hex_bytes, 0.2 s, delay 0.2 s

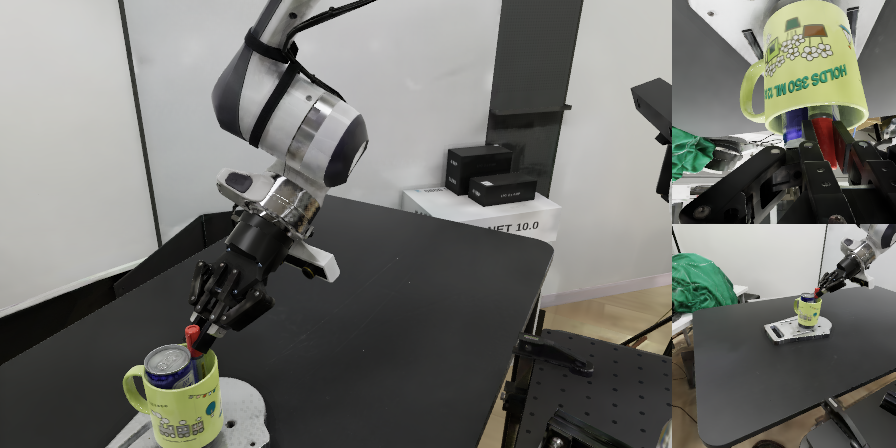R -165 383 503, -49 66 -57, 73 -4 -68, 17. Camera 540, 0 42 91, 100 0 0

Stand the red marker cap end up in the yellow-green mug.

7FD7FA8017F77FA806792
